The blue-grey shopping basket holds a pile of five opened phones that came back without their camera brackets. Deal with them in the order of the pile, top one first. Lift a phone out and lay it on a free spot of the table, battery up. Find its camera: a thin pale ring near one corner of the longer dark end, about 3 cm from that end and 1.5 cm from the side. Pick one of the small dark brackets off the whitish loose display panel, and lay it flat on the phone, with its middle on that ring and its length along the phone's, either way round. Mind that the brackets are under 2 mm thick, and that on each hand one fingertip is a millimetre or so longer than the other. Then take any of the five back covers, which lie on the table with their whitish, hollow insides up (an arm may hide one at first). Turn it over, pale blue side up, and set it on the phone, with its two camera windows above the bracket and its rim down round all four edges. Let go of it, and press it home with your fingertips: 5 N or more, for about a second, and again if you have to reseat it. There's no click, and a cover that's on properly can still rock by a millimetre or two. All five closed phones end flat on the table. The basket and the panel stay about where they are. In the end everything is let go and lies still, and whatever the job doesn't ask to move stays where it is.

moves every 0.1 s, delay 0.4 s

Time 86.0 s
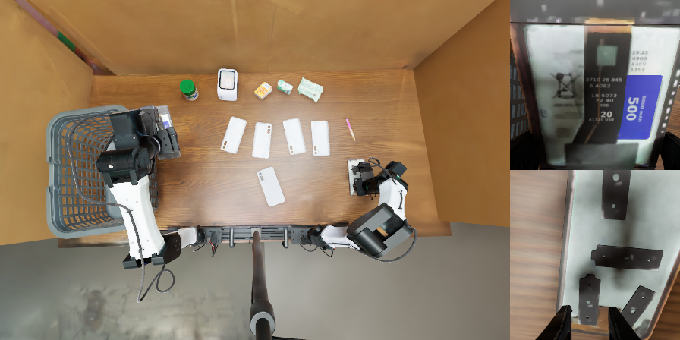C581 R615750268499600503598501519023 L430671303493587549599500515076

L527509484501494500500
L518503486502494500500
L517503487502493500500
L518505487502492501500
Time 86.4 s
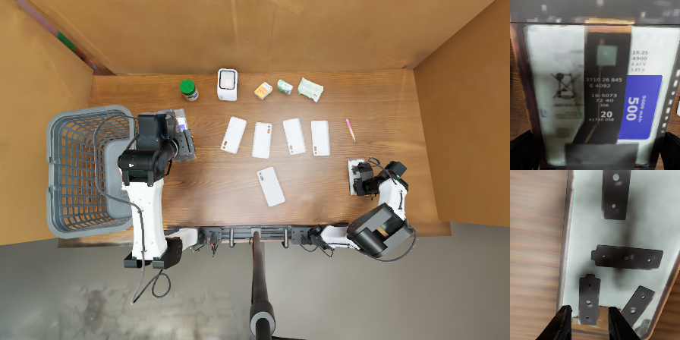C581 R615750268499600503598501519023 L441675301495588546599498515076

L525509485501493500500
L517504488502493500500
L516505490502492500500
L518508490501493501500
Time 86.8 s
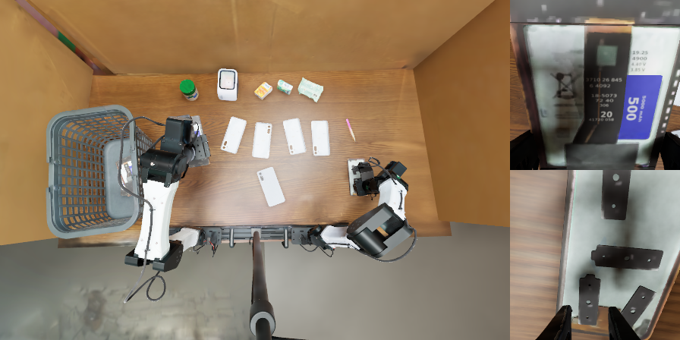C581 R615750268499600503598501519023 L452681298496591542599498515076

L525514489500494500500
L517511493500493500500
L517514494499493501500
L520516494499493501500
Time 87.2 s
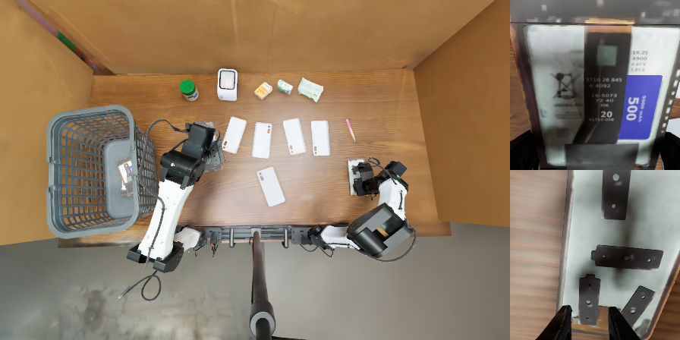C581 R615750268499600503598501519023 L462686295496592538599497516076

L526519492498494501500
L518514494499494501500
L517514494499493501500
L520515494499494501500
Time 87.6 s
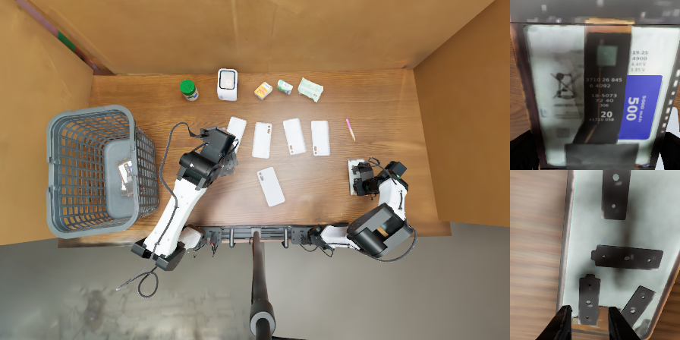C581 R615750268499600503598501519023 L472691292497594535598497518076

L526519493498494501500
L519515495499495501500
L519513495499494500500
L522513494499495499500
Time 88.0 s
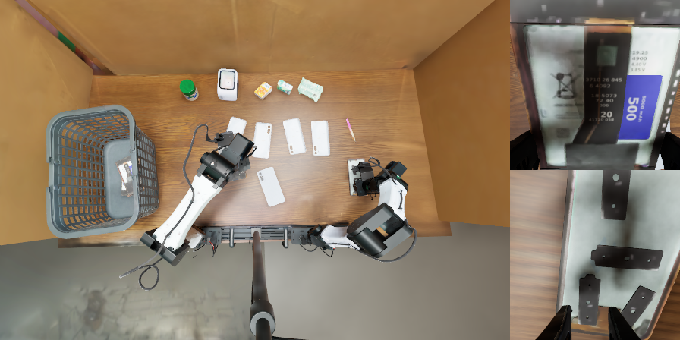C581 R615750268499600503598501519023 L482697289497595530598497519076

L529516493498495499500
L523511495499496499500
L524509496499495498500
L529506498501495496500
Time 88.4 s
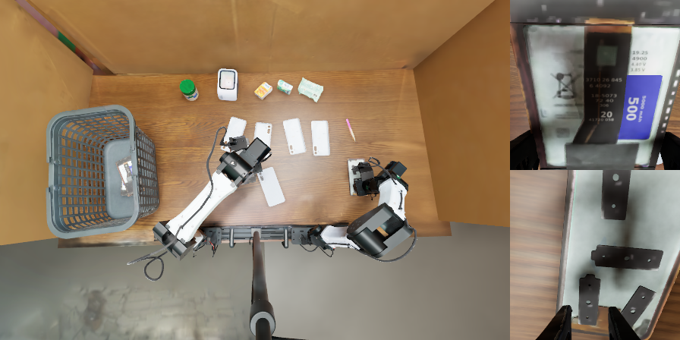C581 R615750268499600503598501519023 L492704286496597525598499521076

L535508497500495496500
L528505497500496496500
L527505497499496496500
L530505498499496496500
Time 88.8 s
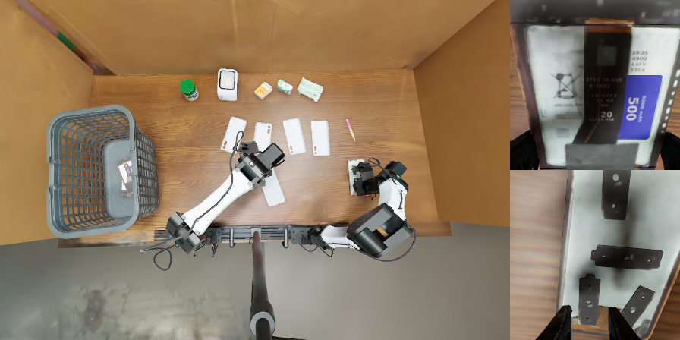C581 R615750268499600503598501519023 L500712283494598519598502522076

L536508496499496496500
L528506496499496496500
L528506496499496496500
L531506497499496496500
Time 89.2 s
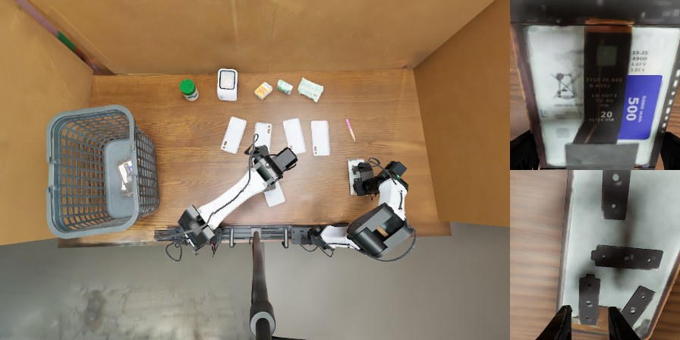C581 R615750268499600503598501519023 L510718280495599515597502523076

L537509496498496496500
L529507495498497496500
L528507495498497497500
R500501500499501500500 L531505496498496496500
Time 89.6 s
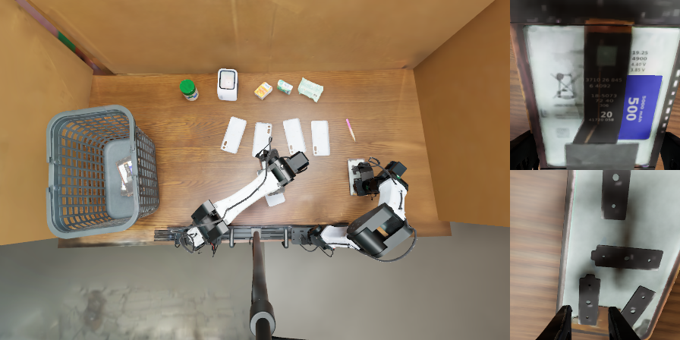C581 R615750268499600503598501519023 L520724278495599511597502524076

L537508495498497496500
L527506494497497497500
R501502499499502500500 L524510493497497498500
R502504499499504501500 L525512495497497498500
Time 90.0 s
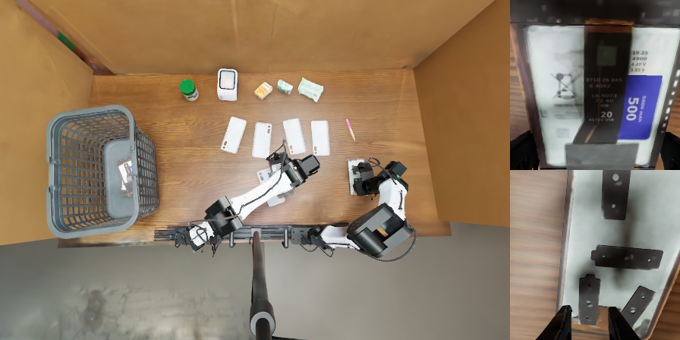C581 R615750268499600503598501519023 L531731276497600507597501525076

R502504498499504501500 L525512496498497498500
R502505498498504501500 L519518495497497499500
R503504499499504501500 L512518496498497499500
R503504499499504501500 L508514500499497498500
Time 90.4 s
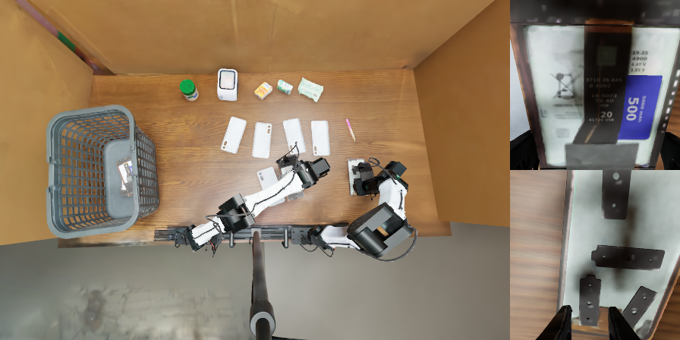C581 R615751268498600502598501518023 L541737274499600503597501526076

R502503499499503501500 L505511502
R501503500 L501510500
R501502500499501501500 L496512499499499502500
R501502500 L494512498499499503500
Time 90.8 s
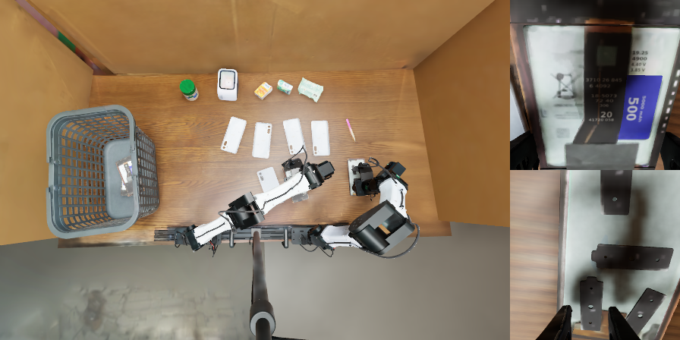C581 R614753267496600500599504514023 L547747272498600499596502527076

L495508499
R501502500 L496506499
R500502499499500501500 L496506499
R500504499 L495508499
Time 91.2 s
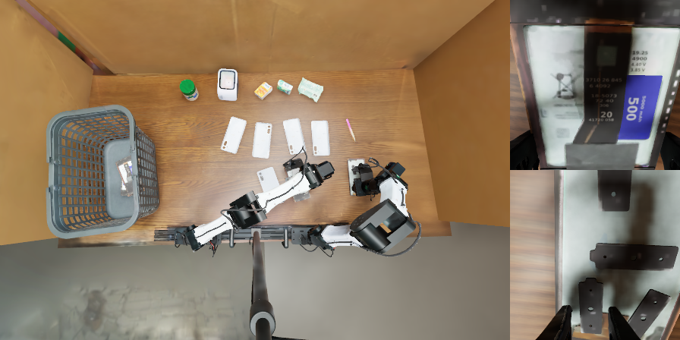C581 R614754266495600499599505513023 L549750272500600500596500527076

R500504499 L494508498
R500503499 L495506499
R500503499 L495503499
R500503499 L496501499
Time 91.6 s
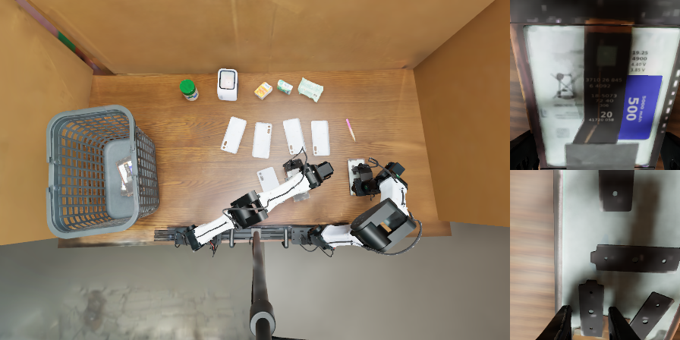C581 R614755266495600499599505513023 L549753272500600500596500527076

R500503499 L496501499
R500503499 L495500499
R500503499 L495500499
R500503499 L496500499
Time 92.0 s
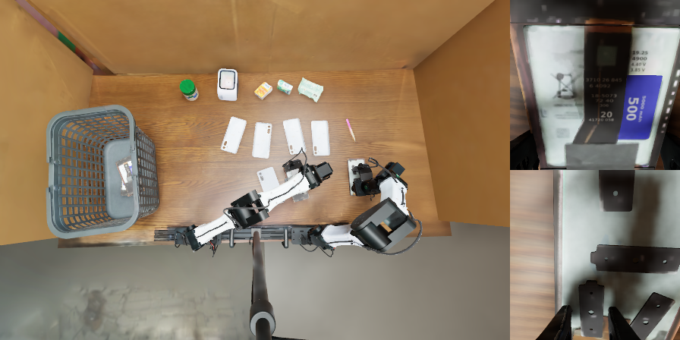C581 R614755266495600499599506513023 L549755272500600499596501527076

R500503499 L496500499
R500503499 L496500499
R499503499 L496500499
R499503499 L496500500
R499503499 L497500500
R499503499 L498500500
R500503499 L498500500
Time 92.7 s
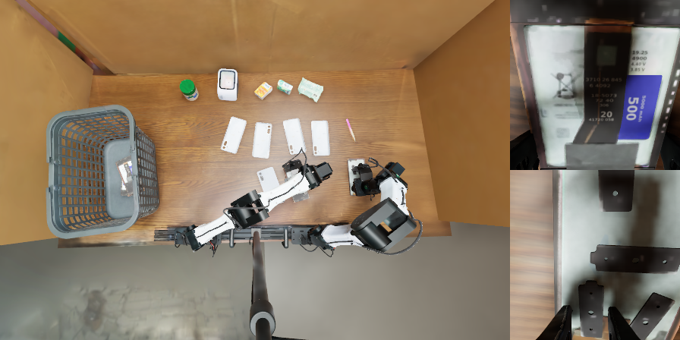C581 R614755266495600499599506513023 L549755272500600499596500528076

R500503499
R499503499
R500503499
R500503499
R499503499
R499503499
R500503499499501501495 L499500501500500500520
R499503499499500501495 L499500501500500500520
R499503499499500501492 L501498502500500499512
R497503498499500501492 L505498502
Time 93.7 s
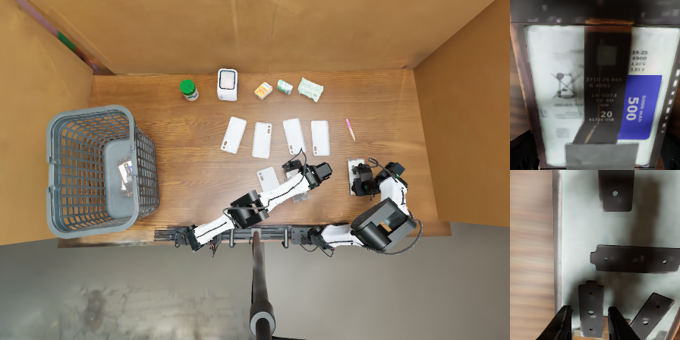C581 R614755266495600499599506512023 L549755272500600499596500528076

R496503498499500501493 L504498502
R496503498499500501494 L504498502
R496503498499500501495 L503498501
R496503498499500501495 L503498501
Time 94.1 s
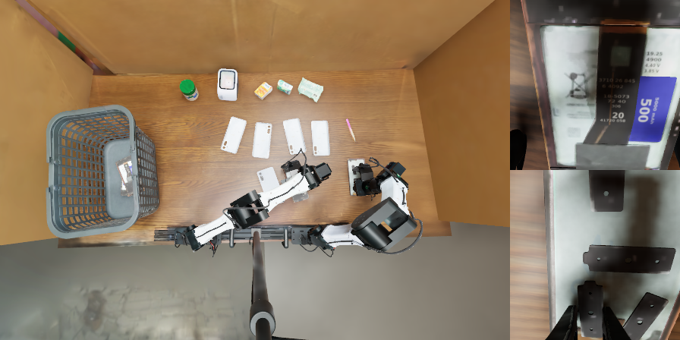C581 R615755266495600498599505512015 L547755271497600499596503528094

R496502498499500501506 L503492503
R496502498 L502487505
R496503498 L503483507
R496503498 L504485507
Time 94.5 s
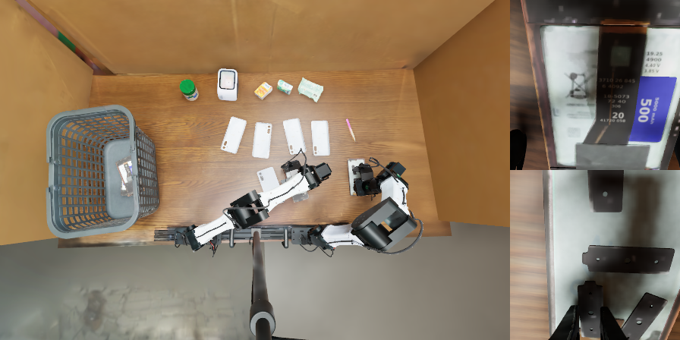C581 R615755266495600498599505512013 L547755271498600499596503528095

R496502498 L503486508
R496503498 L502486507
R496503498 L503484508
R496503498 L503485508
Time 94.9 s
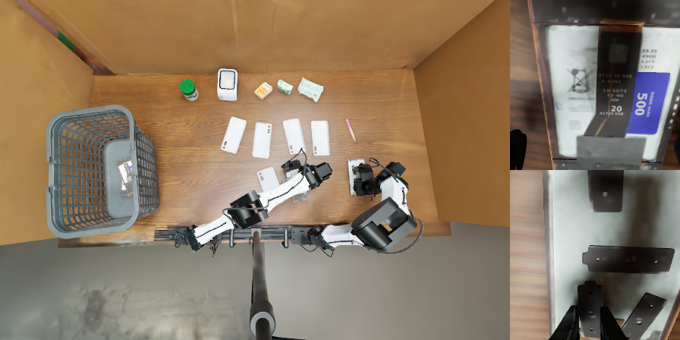C581 R615755266495600499599505512013 L547753272497600499596503529095

R496502498 L503485508
R496502498 L502486508
R496503498 L503490507
R496503498 L502493505
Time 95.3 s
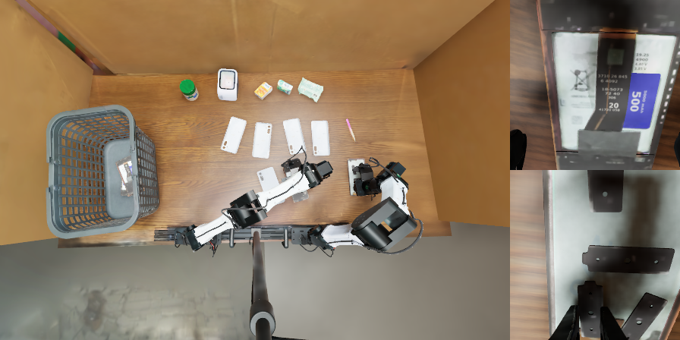C581 R615755266495600499599505512013 L547751273497600499596503529095

R496502498 L502495504
R496502498 L502495503
R496503498 L502495503
R496503498 L502495503
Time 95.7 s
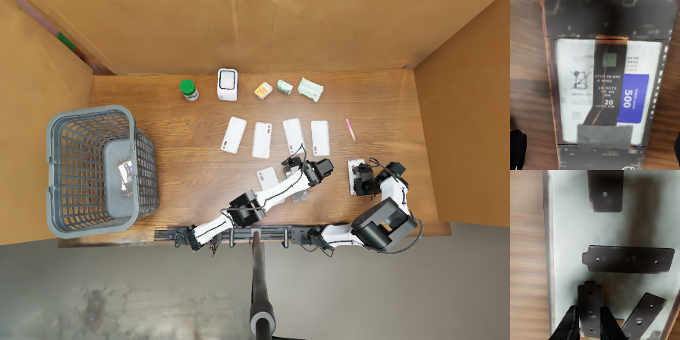C581 R615755266495600499599505512013 L547748274498600499596502529095

R496502498 L502497503
R496503498 L501499502
R496503498
R496502498
R496502498
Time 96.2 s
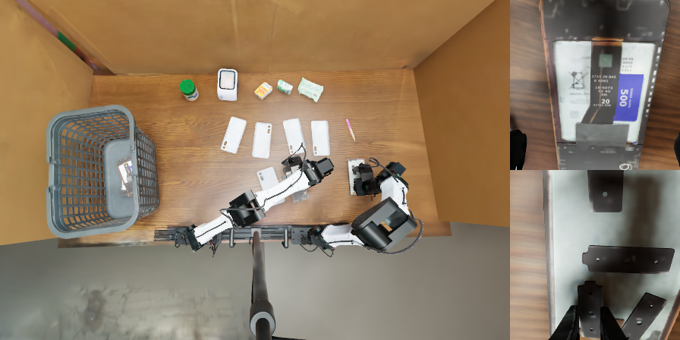C581 R615755266495600499599505512013 L547747275499600500596501529095

R496503498 L500502499
R496502498 L500502500
R496502498 L500502500
R496502498 L500503500
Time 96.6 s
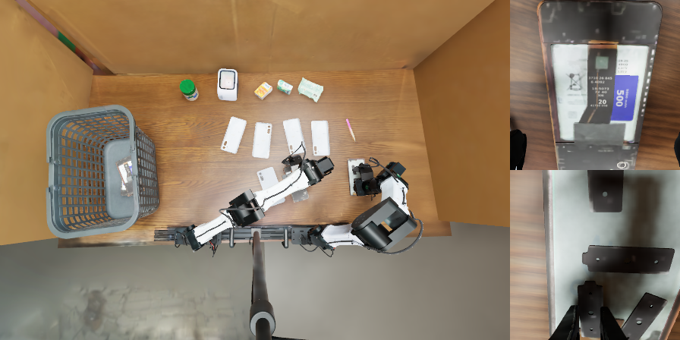C581 R615755266495600499599505512013 L547746275500600500596500528095

R496502498 L499503500
R496503498 L499503500
R496503498 L499503499
R496502498 L499502500
R496502498
R496503498
